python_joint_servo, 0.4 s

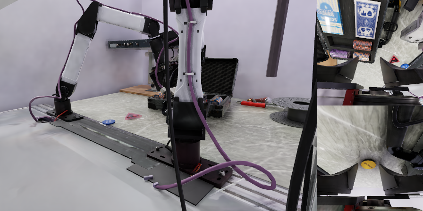R joints 30 98 57 -48 -4 -62, 243 -187 16, -2 7 -100, 100 4 -2, 70. L joints -37 114 100 -59 10 31, 331 41 111, 12 -32 -94, -94 -34 -1, 75. Camera -373 -551 264, 73 64 -26, 66 -75 -1
right.servo_j([0.522, 1.716, 1.000, -0.842, -0.067, -1.077])
right.gripper.move(0.070)
left.servo_j([-0.650, 1.995, 1.743, -1.024, 0.178, 0.544])
left.gripper.move(0.075)

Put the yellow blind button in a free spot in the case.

right.servo_j([0.523, 1.716, 0.991, -0.832, -0.066, -1.075])
right.gripper.move(0.037)
left.servo_j([-0.745, 1.777, 1.409, -0.862, 0.095, 0.273])
